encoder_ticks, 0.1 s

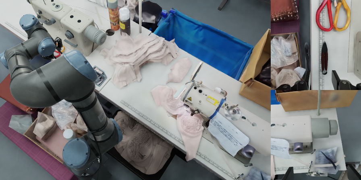R joints -73 -53 -112 -77 81 15, 374 -369 432, 49 -1 -87, 0 -100 1, 88. L joints -16 -105 -105 -57 81 -19, 323 790 126, 15 -1 -99, 99 4 15, 40. Camera 10 -6 1208, 34 27 -90, 62 -79 0
1220,1445,772,1176,2969,2216,88,1863,849,851,1394,2975,1834,40

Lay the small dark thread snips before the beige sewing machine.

1220,1445,772,1176,2969,2216,88,1864,853,853,1390,2973,1836,40
